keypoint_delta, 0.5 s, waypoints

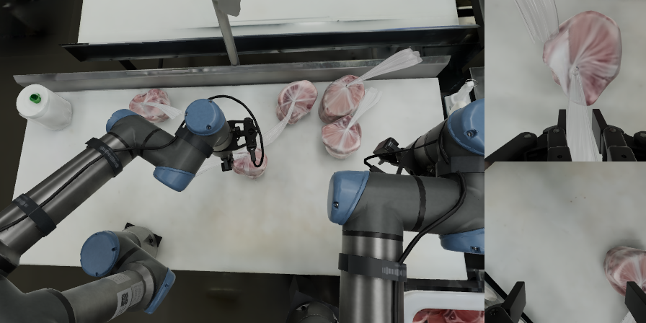R 259 705 128, 0 100 -1, -79 1 61, 87. L -154 864 226, 0 100 0, 13 0 -99, 26. Camera 1004, -13 97 23, 99 13 0

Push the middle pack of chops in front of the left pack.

R500500500503500497496500503 L501528501502499496501499505
